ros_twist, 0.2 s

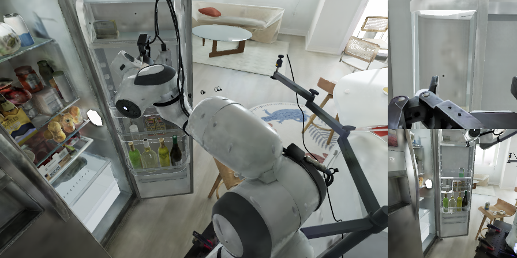R 572 -303 1482, 59 -81 9, 4 -7 -100, 88. Camera -34 215 1778, 46 -59 -67, -79 -61 0

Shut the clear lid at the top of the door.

finished: true
